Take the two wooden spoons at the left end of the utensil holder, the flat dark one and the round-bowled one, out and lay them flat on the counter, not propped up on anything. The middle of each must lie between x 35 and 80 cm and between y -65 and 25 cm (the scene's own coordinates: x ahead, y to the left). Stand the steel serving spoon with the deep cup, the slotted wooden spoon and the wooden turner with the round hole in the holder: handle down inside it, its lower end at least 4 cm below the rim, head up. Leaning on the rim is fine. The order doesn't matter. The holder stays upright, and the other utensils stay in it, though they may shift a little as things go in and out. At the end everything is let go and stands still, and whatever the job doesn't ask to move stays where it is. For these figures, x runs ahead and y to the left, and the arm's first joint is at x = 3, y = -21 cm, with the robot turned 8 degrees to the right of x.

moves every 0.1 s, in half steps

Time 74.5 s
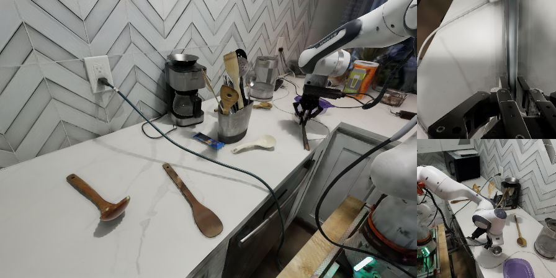C533 R619612458491598482404497527012e627496361

hold
hold
hold
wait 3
R501486502
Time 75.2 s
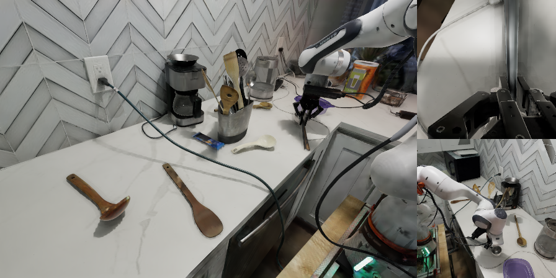C533 R619612458491598481404497527012e627496360

R501470502
R492436498504496501490
R485406493508492502490
R451384475515478507490
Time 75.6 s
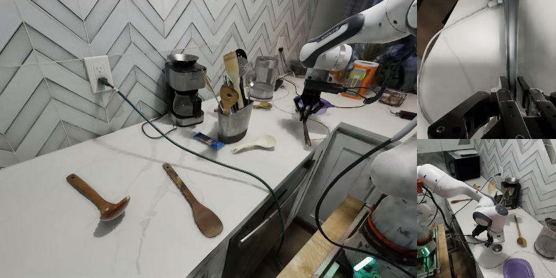C533 R618605458491598482403496525012e626495358

R418372459522464511490
R392370442527452514490
R380378426529446515490
R381386418531444516490
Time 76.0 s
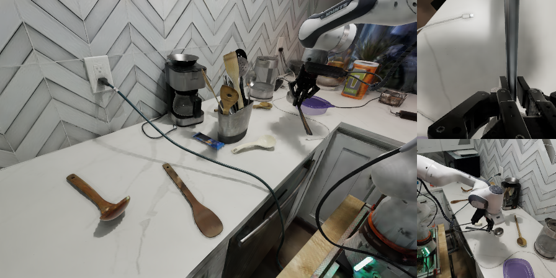C533 R602585454487599491401487501012e623491344

R386390415531444516490
R389394416531444516490
R390396421531444516490
R389398425533442516490
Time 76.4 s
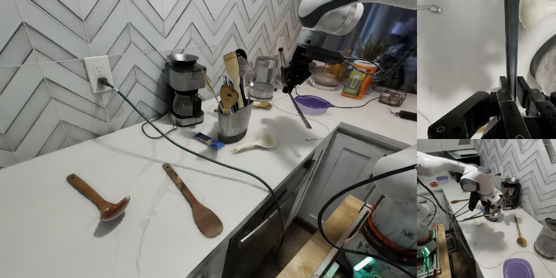C533 R583568444480598500406481471012e622489327

R386402428534442519490
R383408431534440519490
R380412434535440521490
R376418442539440522490
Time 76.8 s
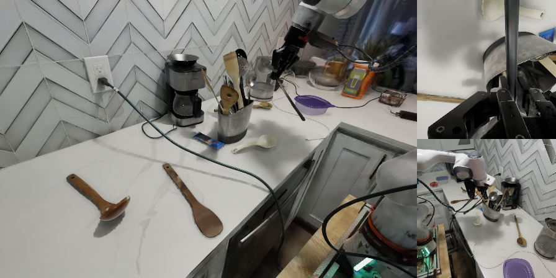C533 R563552435469595507422479440012e624489316

R371420449541440525490
R367426456544438528490
R364430459543438530490
R361434462545438530490
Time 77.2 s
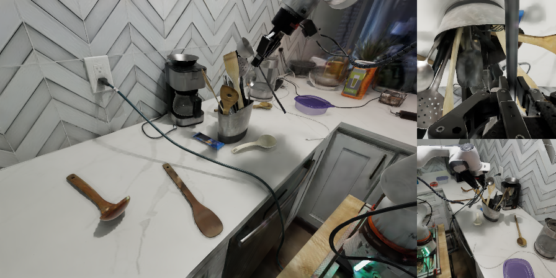C533 R541539426453588512449484415012e627490311

R358436464546436533490
R355436467546436533490
R354434471546436535490
R365446478543440532490
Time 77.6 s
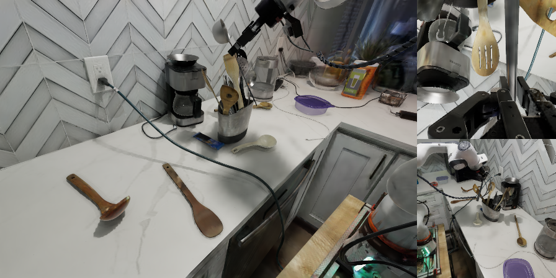C533 R518530418436576510483498402012e629490312

R372456487541444531490
R419492505529462521490
R461522518519480514490
R489524524510492507490
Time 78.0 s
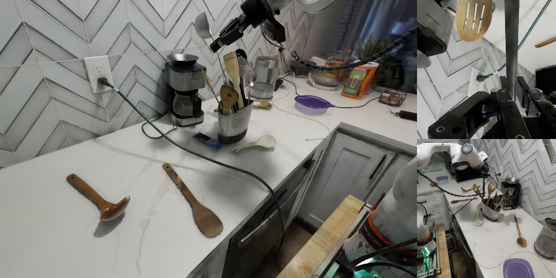C533 R506528415428569504503509400012e628489318

R500516521508498507490
R502506515507502506490
R503500511507502506490
R503500509507504504490
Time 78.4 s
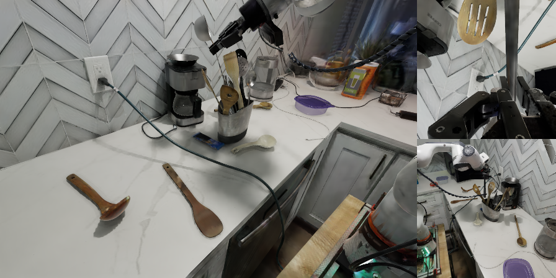C533 R505530416427568504504510401012e627489319

R503500509505504504490
R504502507503502503490
R506504502
R506502502
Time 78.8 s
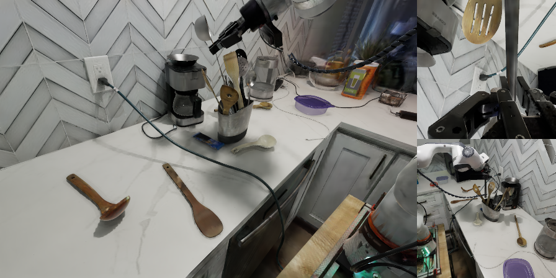C533 R505530418426567506503512401012e628489319

R504500499
R503498497
R501498496
R501498496
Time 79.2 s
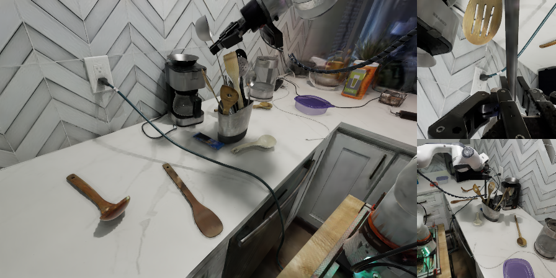C533 R506530418426567506503512401012e628489319

hold
hold
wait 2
R502518499
R506536500
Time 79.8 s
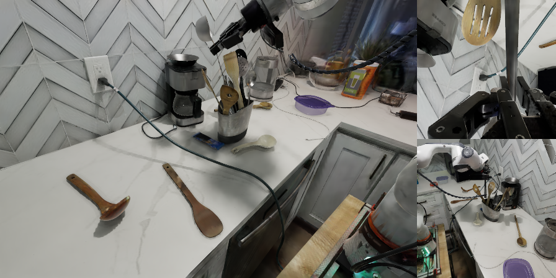C533 R506531417426567506503512401012e628489319

R515560500
R520576502
R526584504
R529584502
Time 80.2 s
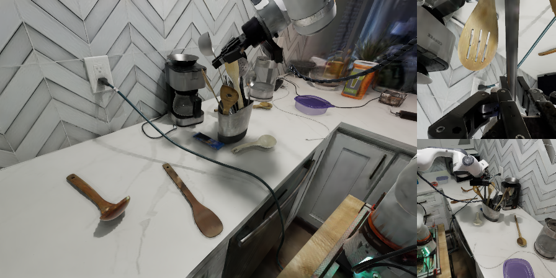C533 R509542418426567506503511401012e628489319

R529584502
R529582502
R527580502
R525576501
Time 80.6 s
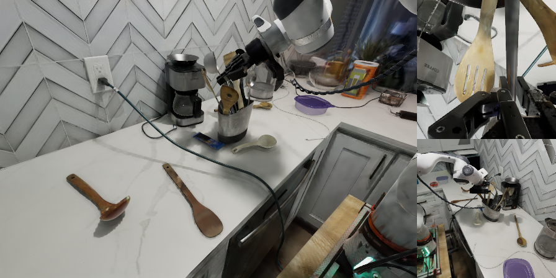C533 R513555418426567506503511401012e629489319

R518558503
R511542503
R501522502
R497510503
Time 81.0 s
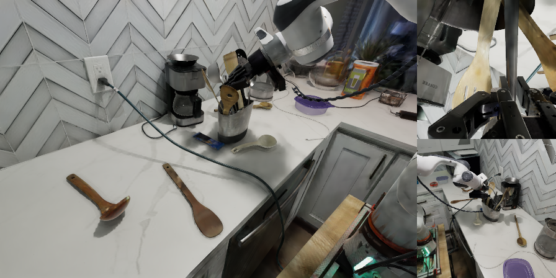C533 R516561418426567506503512401012e629489320

R495504503502500499522
R495502503502500499522
R495502503502500501522
R495502503500500500514
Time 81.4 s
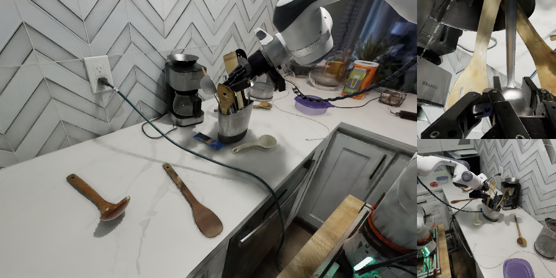C533 R516562418426567507502513401031e629489320

R495502503500500500506
R495502503
R497502503
R497502503
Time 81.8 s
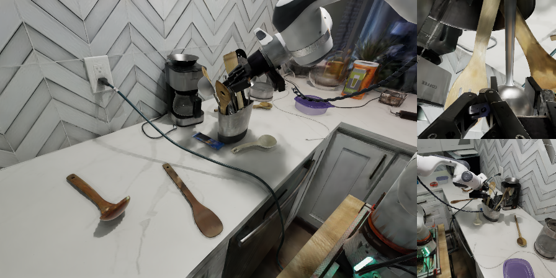C533 R516562418426567507502513401034e629489320

R497500503
R497500503
R497498503
R497498503
R498496501
R498496501
R498496501
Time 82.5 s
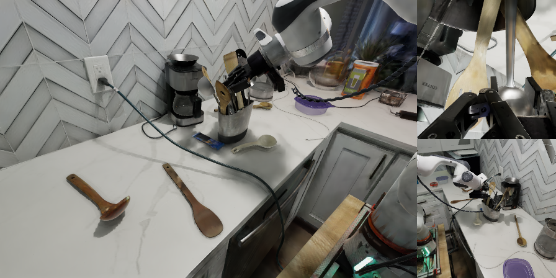C533 R516562418426567507502513401034e629489320

hold
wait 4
R511492499
R520482498
R545460495
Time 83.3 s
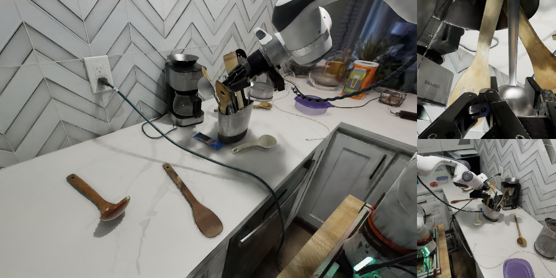C533 R516561419426567507502513401034e630489320

R570438490
R592420494499498498540
R604410502499500498540
R591424504497500497540
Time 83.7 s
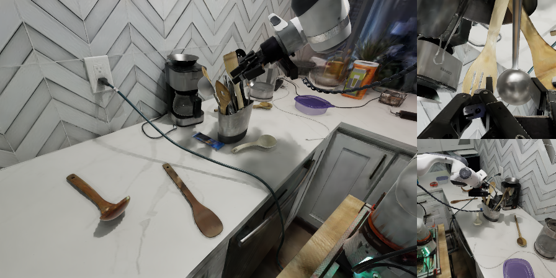C533 R526550422425565508503514401049e634490315

R574442504497500495539
R547470497495500494530
R527492494496500493522
R516504490496500493514
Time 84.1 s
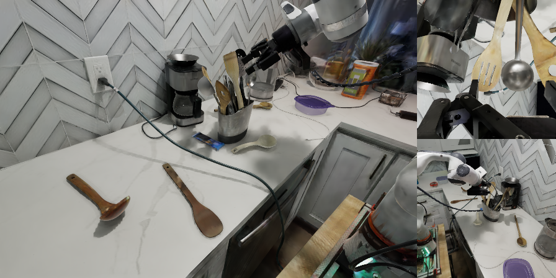C533 R532543423424565508503515401080e637490312

R512506489494500492507
R512506489494502492500
R512506489496502493500
R511502493497502495500
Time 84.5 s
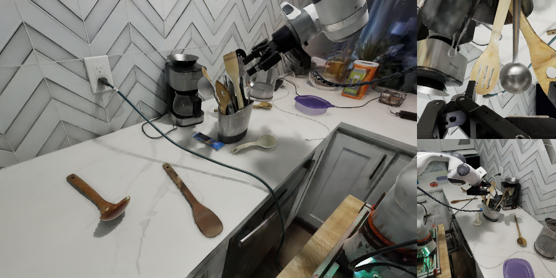C533 R533544423426566507503513401083e637490312

R509500492
R506498493
R504498495
hold
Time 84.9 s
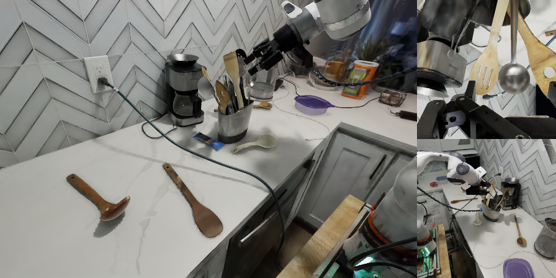C533 R534544422426567507502513401083e637491311

hold
R501504498
R500506500
R500506500
R500506500
R500504500
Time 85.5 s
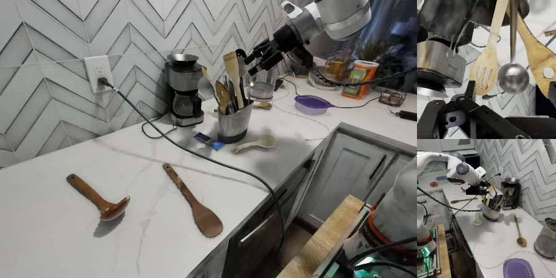C533 R534544422426567507502513401083e637491311

hold
hold
hold
hold
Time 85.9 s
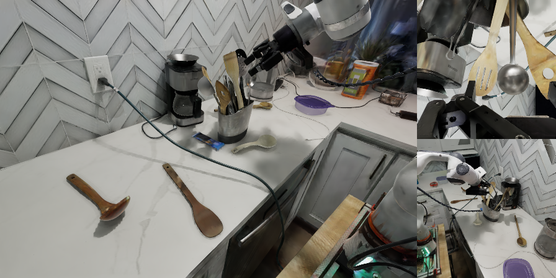C533 R534544422426567507502512401083e637491311

hold
hold
hold
hold
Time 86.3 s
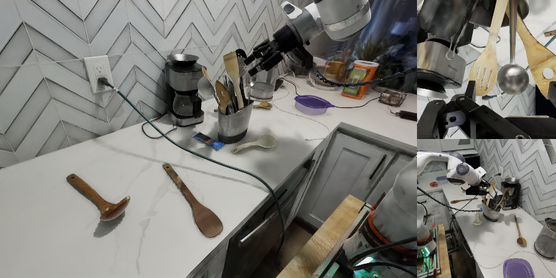C533 R534544422426567507502512401083e637491311

hold
hold
hold
hold
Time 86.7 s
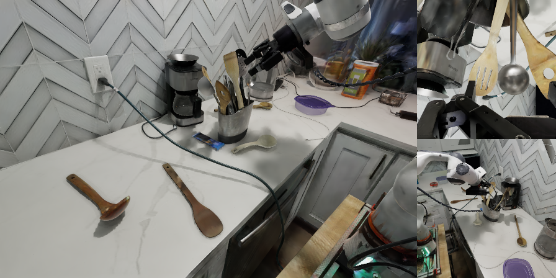C533 R534544422426567507502513401083e637491311

done
